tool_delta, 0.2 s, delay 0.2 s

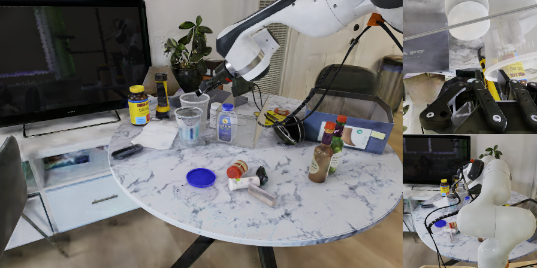R 3 318 973, -65 67 37, -57 -11 -82, 31. Camera 460, 0 46 89, 100 -1 0

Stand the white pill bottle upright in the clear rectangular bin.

R489493450500514495526
